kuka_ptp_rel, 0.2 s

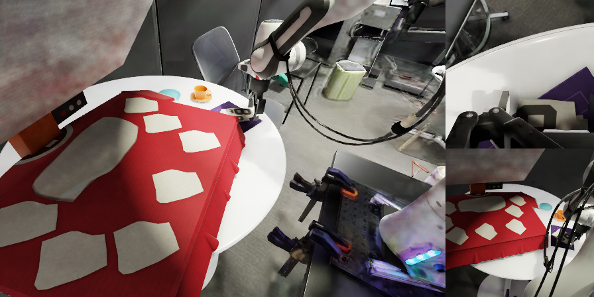R joints -34 40 5 -108 -5 148 -63, 543 -311 12, 0 0 -100, -61 80 1, 83. Camera 327 446 526, 29 -67 -69, -87 -48 10

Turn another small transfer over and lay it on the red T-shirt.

GRIP(52.8)
